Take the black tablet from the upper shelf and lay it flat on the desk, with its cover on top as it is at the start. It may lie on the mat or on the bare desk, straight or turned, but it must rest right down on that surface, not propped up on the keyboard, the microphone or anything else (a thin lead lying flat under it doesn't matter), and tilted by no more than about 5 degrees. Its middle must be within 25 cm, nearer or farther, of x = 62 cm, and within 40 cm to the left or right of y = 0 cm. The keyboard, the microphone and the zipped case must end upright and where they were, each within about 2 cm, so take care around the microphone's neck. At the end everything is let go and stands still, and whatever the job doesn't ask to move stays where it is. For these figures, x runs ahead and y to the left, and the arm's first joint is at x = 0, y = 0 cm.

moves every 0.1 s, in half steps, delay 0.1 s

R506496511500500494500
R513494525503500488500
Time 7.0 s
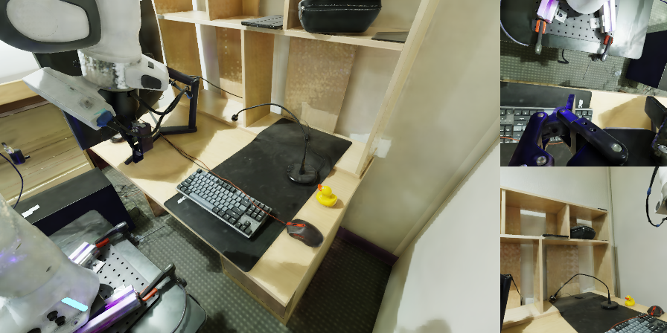C540 R427574353470595505416471546089e364497265

R527486550503500477500
R538480570505502467500
R537478572502502468500
R542476576501502466500
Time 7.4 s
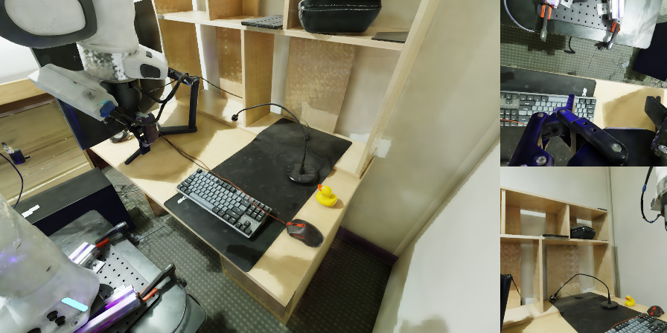C540 R430572360480598508413479545089e363496266

R549474579500502463500
R550472577500502463500
R552470583498502462500
R552468587499500461500
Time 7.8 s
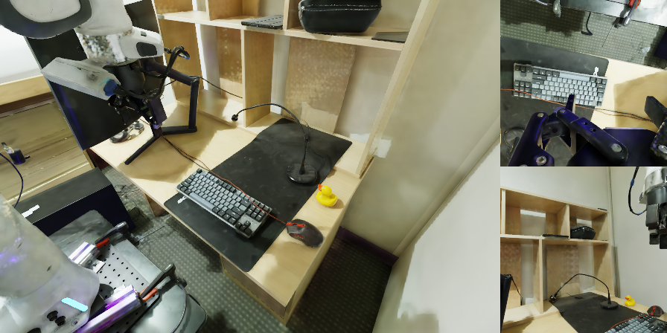C540 R436570371498599510411493545089e364495269

R551468584498500462500
R550468586498498462500
R553466590497498462500
R551468584498498464500
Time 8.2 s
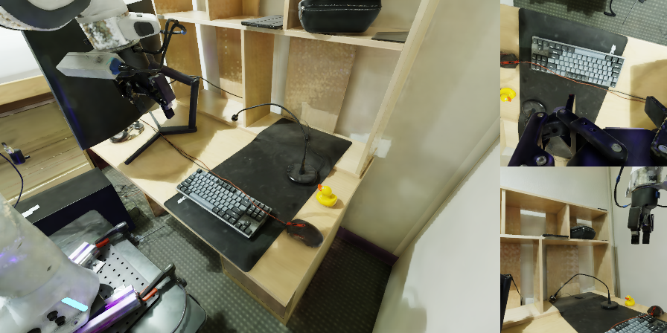C540 R442566382517598511410510543089e365492274

R554468588496498464500
R558466589497496462500
R556468584498496464500
R555466586496494464500
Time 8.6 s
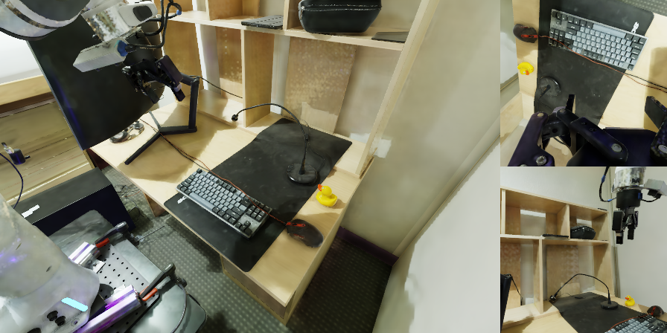C540 R448562394535593511413528540089e366488282

R556464589496492464500
R550466582497492466500
R550466586497490466500
R553464590498488464500
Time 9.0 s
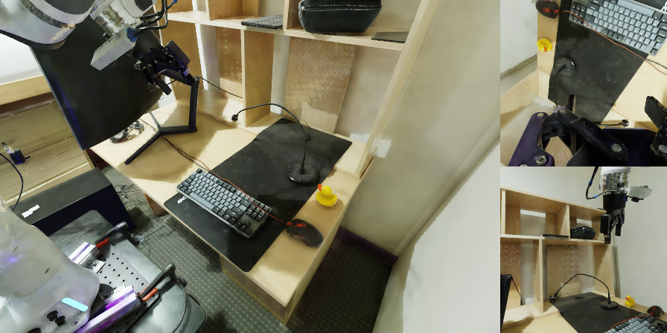C540 R454558404550586512417544535089e368485290

R547468580498490469500
R546466582498488469500
R548464587499484467500
R540468571500488474500
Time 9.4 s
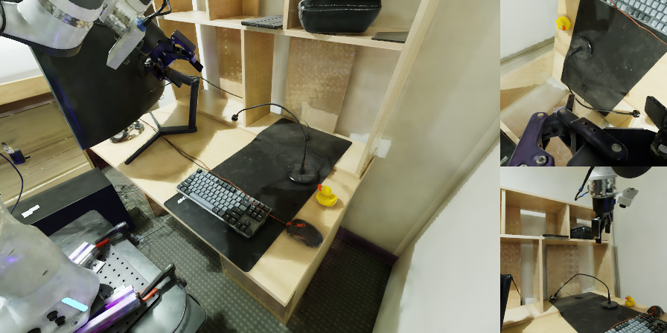C540 R460554414563576514424558528089e370484298

R539470573500486474500
R541466578501484472500
R544462586501482468500
R544462590501480468500
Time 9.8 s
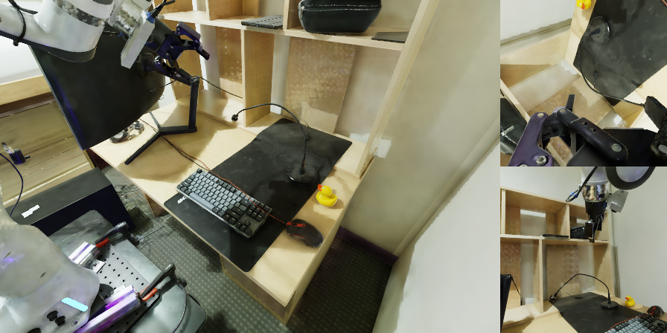C540 R465550423572566519431569520089e373483304

R543464590502478470500
R542464587502478470500
R541464582503478473500
R539464582503478473500
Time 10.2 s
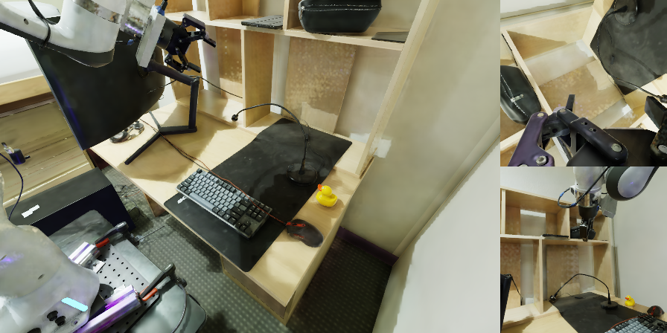C540 R471546434580554527442580512089e377482310

R537466578502478475500
R535466578504478476500
R533468577504476476500
R532468574506476476500
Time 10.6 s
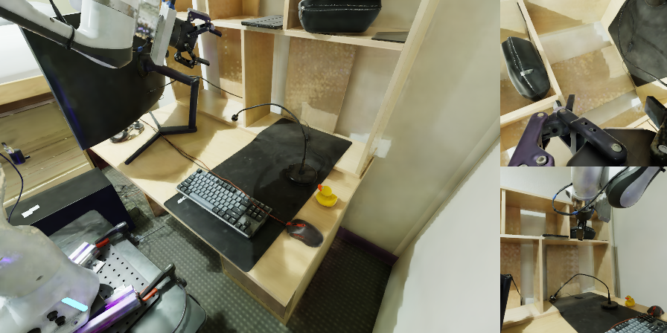C540 R475542442583543536453588505089e382482315

R533468572505476478500
R531468571504476480500
R529468571504476480500
R529468571506476481500
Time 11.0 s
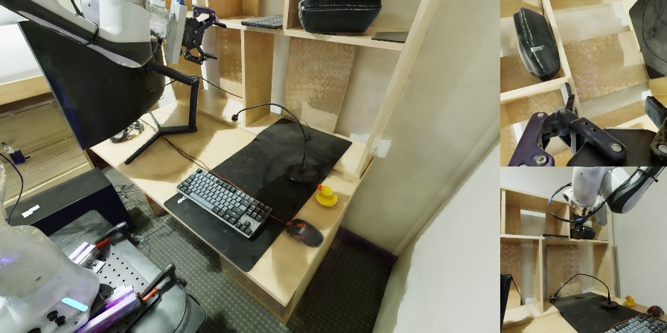C540 R479538450583532545464593500089e388483318

R528470568506476481500
R528470568506478481500
R527470565506478481500
R527472565507476483500
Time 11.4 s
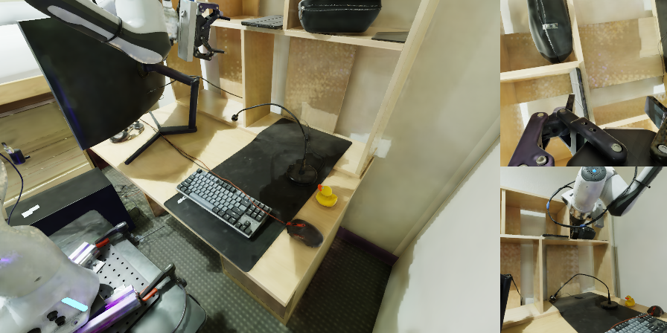C540 R483534458581522555475597498089e394483322

R527472564507476483500
R528472562507476483500
R529472560506476485500
R525474558506478485500
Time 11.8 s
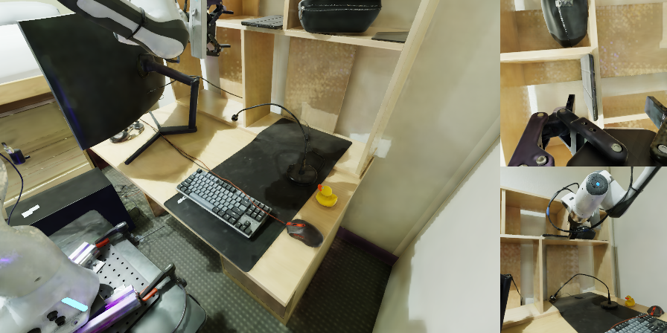C540 R486531465576512564486599497089e399485325

R520478545504482491500
R519480543503484493500
R517480537505486493500
R516480535505486493500
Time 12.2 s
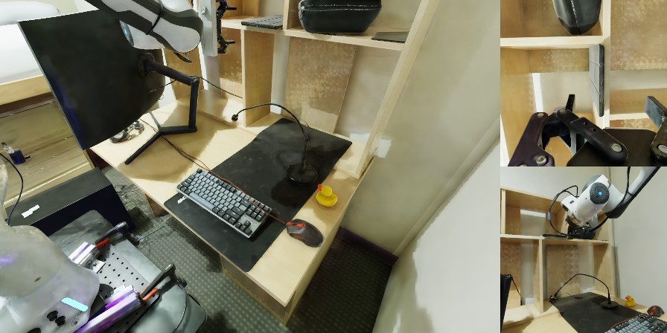C540 R489529470572506570493600498089e404486328

R515484532505488493500
R511486526503490497500
R511486524503490497500
R509484525503490497500
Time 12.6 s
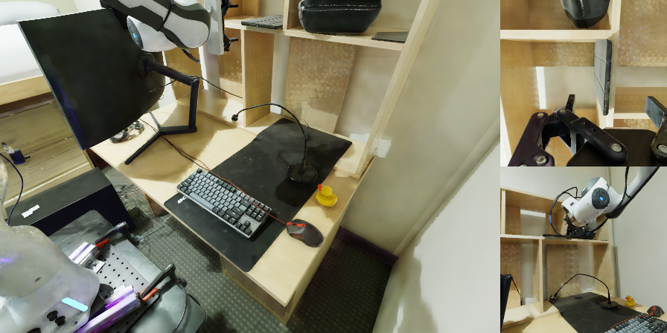C540 R490527473569503573498600498089e406487329

R511484526504490495500
R509486525503490497500
R509490521503492499500
R506490518
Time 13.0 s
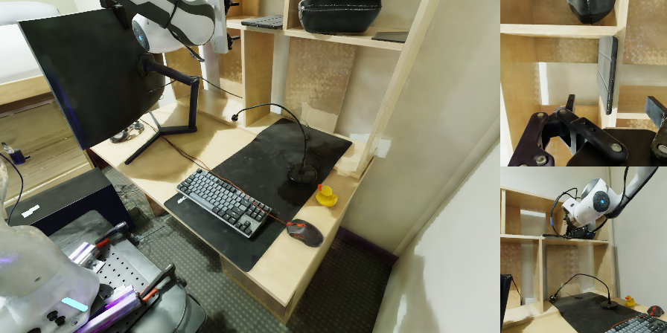C540 R491526475566500575501600499089e408488330

R503492514
R502490512
R502490512
R502490512
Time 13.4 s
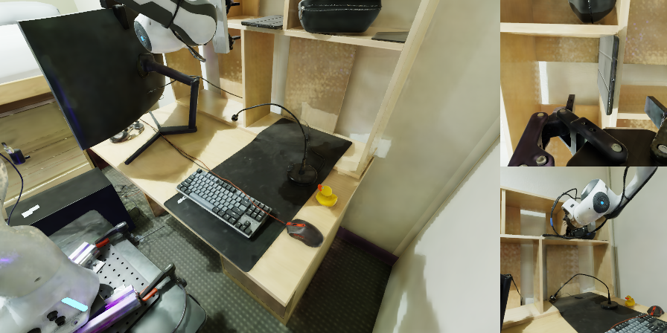C540 R491526476566500575501600499089e408488331

R502494510
R502498505
hold
hold
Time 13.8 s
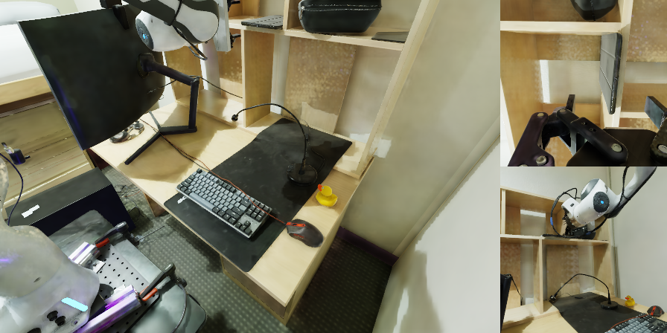C540 R492525477565500576500600500089e409489331

hold
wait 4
R507504509500500500492
R516508520500500500492
R532518542500500500477
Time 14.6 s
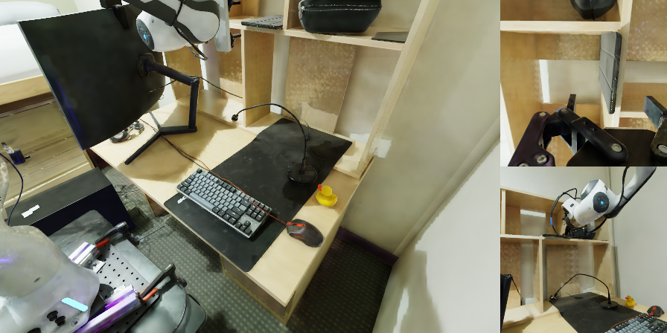C540 R492525478564500577500600500083e410489332

R546530561498500499482
R541530558499498497486
R545534569497498497479
R548534577497498497483
